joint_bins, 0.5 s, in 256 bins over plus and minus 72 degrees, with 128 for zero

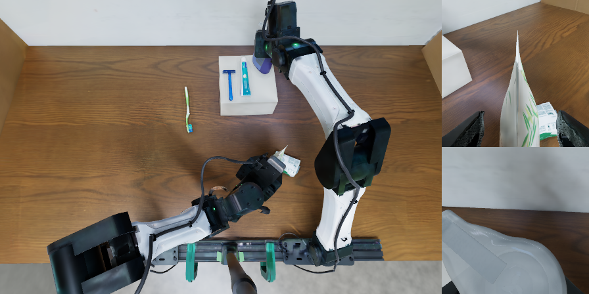R joints 16 126 115 -29 11 10, 598 -113 215, 77 2 -64, 3 -100 0, 43. L joints -67 90 33 37 -22 -7, 231 -112 165, 70 -64 -30, -68 -74 -1, 54. Camera 62 31 792, 32 0 -95, 0 -100 0

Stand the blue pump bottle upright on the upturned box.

128 128 128 128 128 128 96 128 128 128 129 128 128 151
